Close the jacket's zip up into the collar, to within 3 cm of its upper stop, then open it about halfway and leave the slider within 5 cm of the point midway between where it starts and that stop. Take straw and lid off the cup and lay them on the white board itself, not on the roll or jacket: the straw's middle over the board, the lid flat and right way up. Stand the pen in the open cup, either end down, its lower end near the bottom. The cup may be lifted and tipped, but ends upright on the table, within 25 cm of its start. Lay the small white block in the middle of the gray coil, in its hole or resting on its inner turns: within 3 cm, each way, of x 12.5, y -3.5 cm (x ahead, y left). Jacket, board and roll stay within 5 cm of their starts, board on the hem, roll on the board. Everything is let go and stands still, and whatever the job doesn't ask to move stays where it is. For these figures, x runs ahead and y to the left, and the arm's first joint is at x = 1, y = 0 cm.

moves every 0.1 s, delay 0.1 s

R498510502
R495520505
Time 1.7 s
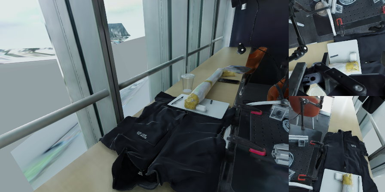C524 R588485398526596492428514432089e658415324

R492533508499499501500
R490543510
R490545511498500502500
R491547511498500502500
R491547511497500503500
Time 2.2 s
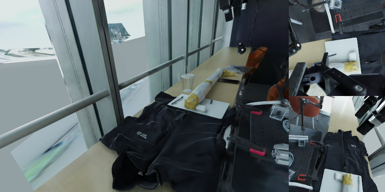C524 R585497401526596492429513431089e655415327

R490547511497500503500
R489547510497499503500
R489547510497499503500
R488547510497499503500
R488547511497499503500
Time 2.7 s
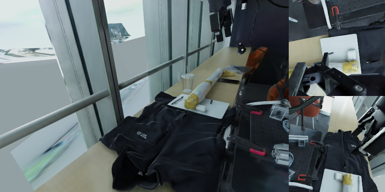C524 R581516406525596490429511430089e649416334

R489547511497499504500
R489547512497499504500
R489547512496499504500
R489547512496499503500
R489548512496499503500
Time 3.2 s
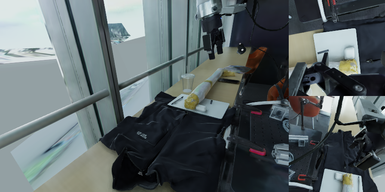C524 R577534409522597488430508429089e641419341

R491534509497500503500
R491534509497500503500
R490534510498500503500
R488539512498499503500
R487544513497499503500
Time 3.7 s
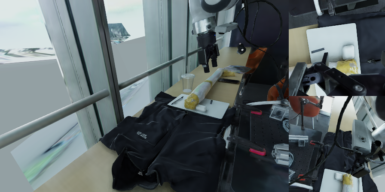C524 R575547412521597487430506429089e635422348

R486547514497499503500
R485548516497499503500
R486549515497499502500
R487549514497500502500
R488548512497500502500
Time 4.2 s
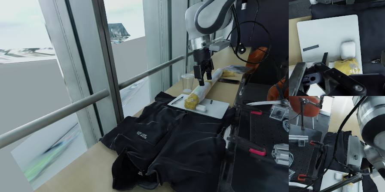C524 R571566415519597485431503428089e626429356

R490535510498500502500
R492531508
R493526507
R494524505
R494522505
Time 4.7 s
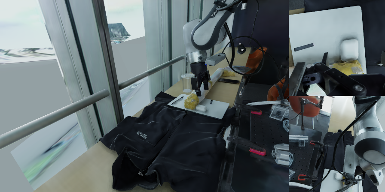C524 R570578416519597485431502428089e621435362

R495520504
R495515504
R495512504
R495510504
R495510504
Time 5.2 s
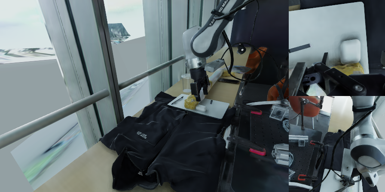C524 R570585416519597484431502428089e618439365

R495510504
R495511504
R495509504
R496506504
R496503504
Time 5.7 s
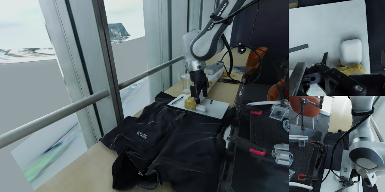C524 R570588416519597484431502428089e617440366

R496501504
R496501504
R496501503
R497501503
R498501502
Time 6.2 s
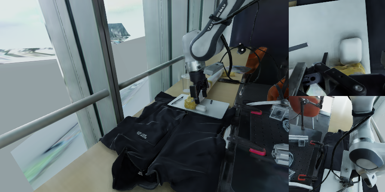C524 R569588417518597484431501428089e617441366

hold
hold
hold
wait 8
R502506498499500500493
R504514497499500500493
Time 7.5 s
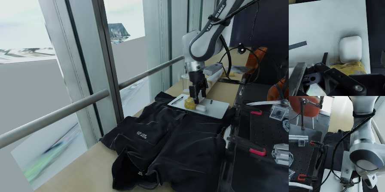C524 R569589417518597484431500428088e616442367

R505522496499500500486
R506528496500500500492
R505529497501501501488
R504527497501501501495
R503519498501501501460
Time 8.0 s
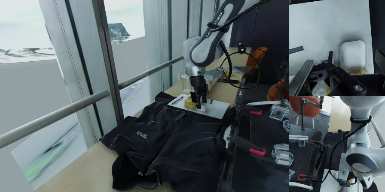C524 R570596416518597482430500428071e615445369

R502510499501500501460
R500504500501500501460
R500501501501500501460
R500500501501500501460
R500500501501500501460
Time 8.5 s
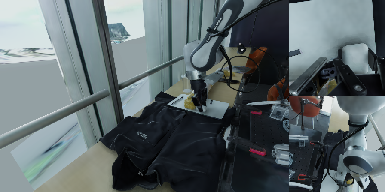C524 R571599415518597482430500428045e614447370

R500500501501500501460
R501501500501500501460
R501501499
R502500498
R502500498
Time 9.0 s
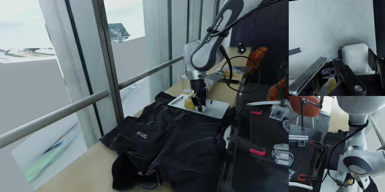C524 R571599416517597483430500428046e614447370

R502500498
R503493497
R504486496
R507476494
R508465494
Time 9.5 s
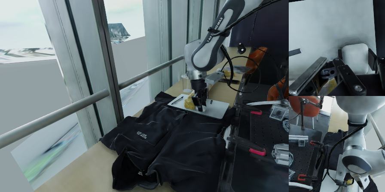C524 R571598415517597483430500428045e615445369

R508463494
R508465493
R508473493
R507482493498500498490
R506488494498500497490
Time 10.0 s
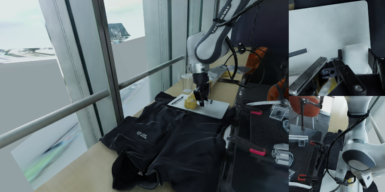C524 R572590415515598485430500429045e618440366

R505491496498500497490
R504492497498500497490
R503492497498500498490
R501492499
R500493500
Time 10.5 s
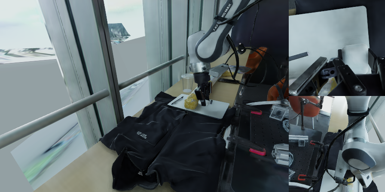C524 R573589413517597483430500429045e619439365

R499496501
R499498501
hold
R499502501
R499502501
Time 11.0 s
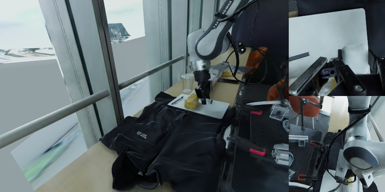C524 R574587413517597483430500429045e620438364

R499502501
R499502501
R499502501
R499502501
R499502501
R499502501
R505495495499499498490
R511488488498498497490
R522473476496496495490
R532459466495495494490
R538456461495495493490
R542457460496495494490
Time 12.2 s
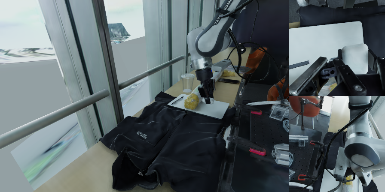C524 R579581407523594477432499427045e622434362

R543463460497495494490
R535474469498496495490
R536481469498496495490
R538486468498496494490
R543488465498496494490
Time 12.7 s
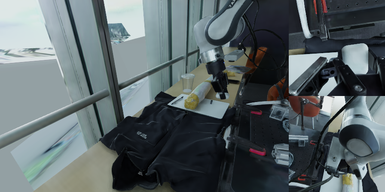C524 R588573396529591472434498425045e629427355

R536490471499496495490
R536491471499496495490
R538492469499496495490
R542493466498497494490
R535493472499497495490
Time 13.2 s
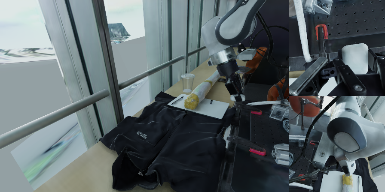C524 R601572385537587467436498424045e633424350

R536493471499497495490
R537493470499496495490
R541493466499496495490
R534493473500497496490
R535494472500497496490
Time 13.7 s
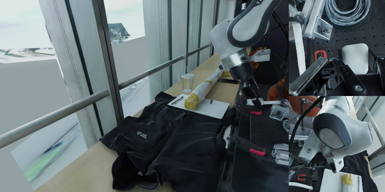C524 R613572374543583463437498423045e636422347

R537495471500497496490
R541496467499496495490
R535496474500497496490
R535500474501497498490
R536504474502497499490
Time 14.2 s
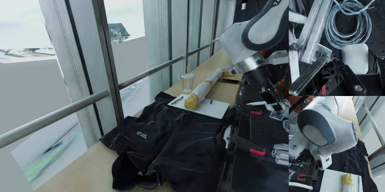C524 R623572365548578460438498422045e639420344

R540508471502498499490
R532508478503498501490
R532511479504499501490
R531513482505499502490
R531514483505499502490
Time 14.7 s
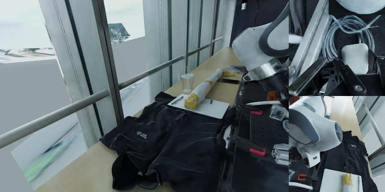C524 R634576355550576459439498421045e641419343

R528516485505500502490
R523516489505500502490
R519515492505501502490
R515514495505501501490
R512511497504501501490
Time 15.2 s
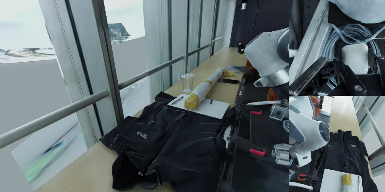C524 R641580350550577460440498420045e641419343

R510510498504501501490
R510510499504501501490
R510511498504501500490
R511511498504501500490
R510512497504501500490
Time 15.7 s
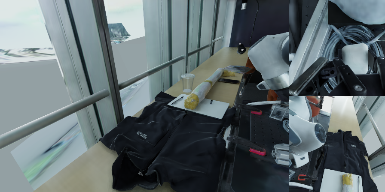C524 R643583349550577460440498420045e639420345

R509510498504501500490
R508507499503501501490
R507505500503501501490
R506503501504500501490
R505503501504500501490
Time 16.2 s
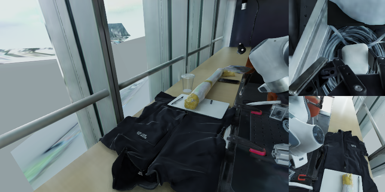C524 R644585348550577460440498420045e638421347

R505502501504500501490
R505502500
R503500500
hold
hold
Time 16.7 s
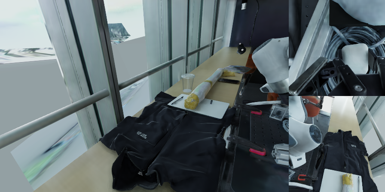C524 R645586348549578462440500420045e638421347

R499498501
R499498501
hold
hold
hold
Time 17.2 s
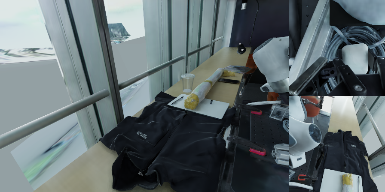C524 R645586349549579463439500420045e639421347

hold
hold
R500500499499500500514
R500500499499500500513
R500500499499500500513
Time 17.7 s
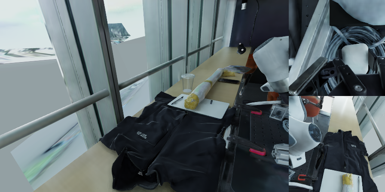C524 R645586349549579463439500420048e639421347

R500500499499500500507
hold
hold
hold
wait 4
R494491504
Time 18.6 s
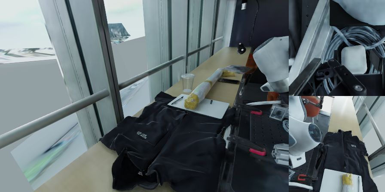C524 R645586349549579463440500420058e640420346

R488482508
R475467518501502500500
R462455526502503501500
R454457529505508504500
R451463529507511506500
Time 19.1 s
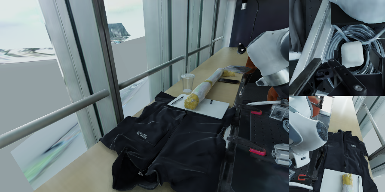C524 R638577354548579462437501422058e644418341

R456472525507513506500
R458478523507516505500
R458482523508518504500
R461485522508518503500
R460485524508518503500
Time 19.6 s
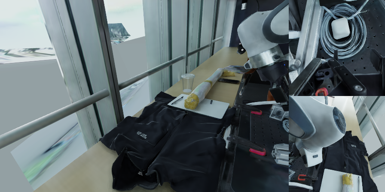C524 R623568363534586462425501434058e650416334

R458485524508519504500
R461487523508518503500
R459489524508520503500
R457491525509521503500
R460494523508519503500
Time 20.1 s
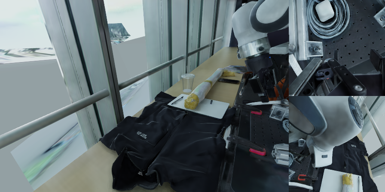C524 R610564370522591463413501451058e651416334

R458498524509520502500
R455502526510521502500
R460505522509518501500
R458509523509520500500
R455512524509522500500
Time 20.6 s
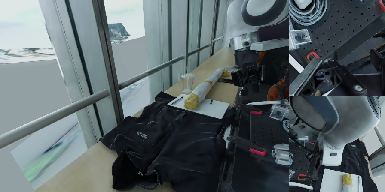C524 R597561378511595470404502470058e649416335

R462513521507519499500
R459516522507520499494
R456519524508522499494
R462517521506519499500
R460520521506520499500
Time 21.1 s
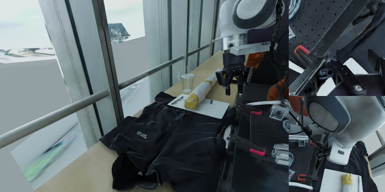C524 R585563384505597477400503493052e644418339

R457521523507523499500
R463519520506519499500
R460521521507520499500
R457522523508522498500
R464520520507518498500
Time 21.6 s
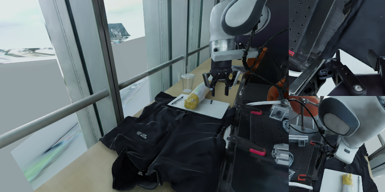C524 R575567390501599483401503514052e637420343

R462522522507519498494
R460523525508521498493
R467521523507517498495
R464523525508518498500
R462525527508520498500
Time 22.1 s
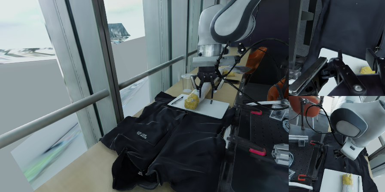C524 R562571396499600491407503537045e628425348

R467523525507518498500
R469528524506515498500
R473531522505512499500
R476533522504510499500
R479532520504508499500
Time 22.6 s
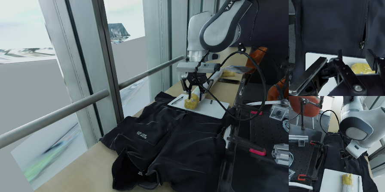C524 R552576401499600497415501552045e621430351

R481529518503507499500
R484524515503506499500
R487522513502505499500
R489520511502504499500
R490520511502504499500
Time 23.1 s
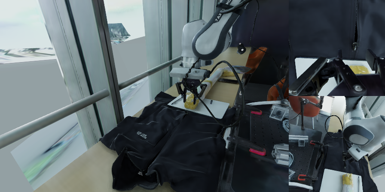C524 R548581404500600498418501557045e615435354

R490520510502503499500
R490521510502503499500
R491520509502503499500
R493518508502503500500
R495516507502503500500
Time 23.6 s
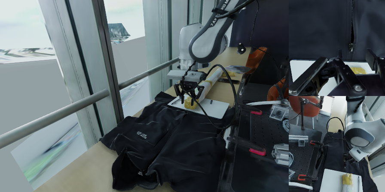C524 R546584406500600498418501558045e613437355

R496514506
R496512506
R496512506
R497511505
R498509504
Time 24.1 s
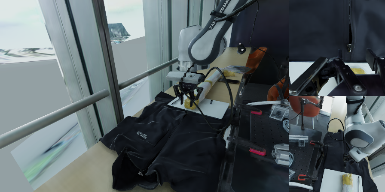C524 R546586407500600499420500559045e612438356

R499505503
R499501502
R500498501
R500497500
R501497499
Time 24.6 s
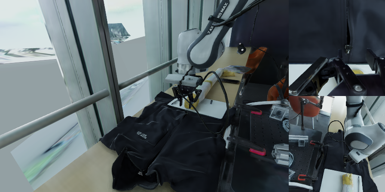C524 R545588408500600500420500560045e610440357

R502498499
R502498499
R502498499
R502498499
R502498499
R502498499
R502504498
R502510497
R502516496
R502522496
R501525496
R500526496
R499520497500501500460
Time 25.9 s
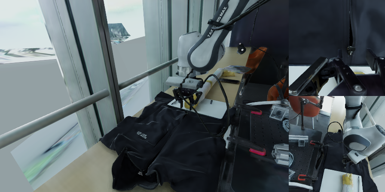C524 R546592407501600500420501560045e609442358

R497514497500501501460
R496509498500501501460
R495506499500500501467
R495506499500500501476
R495506499500500501486
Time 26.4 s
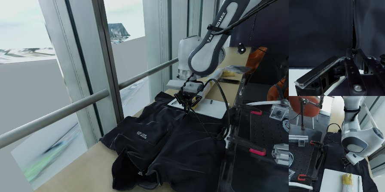C524 R547594407501600500420501560013e608443359

R495506498500500501490
R495505498500500501490
R496504499500500501490
R497502499
R498501499
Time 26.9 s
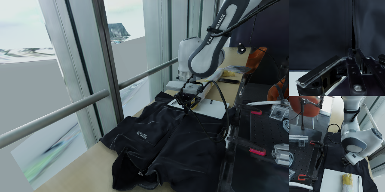C524 R546595407500600500420500560011e607444359

hold
hold
R493497491
R487495483
R480493472
R475491463
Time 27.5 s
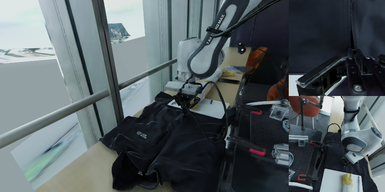C524 R543595404500600500420500560011e606444358

R480491469
R479491467
R479491466
R485492474
R483493471
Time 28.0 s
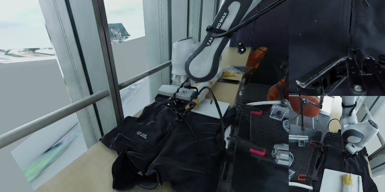C524 R534594392499600501420499560011e603444352

R480494469
R484495475
R480497472
R477500470
R481500477
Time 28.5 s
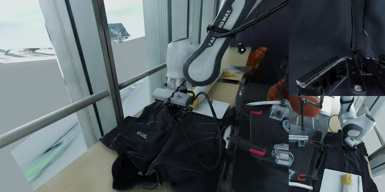C524 R527594381498600501420498560011e600445348

R479501473
R477502470
R482501477
R480500472
R478499469
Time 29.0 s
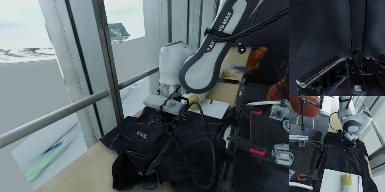C524 R519595371498600500420498560011e597447343

R482498476
R481497472
R479497469
R484496475
R482495471
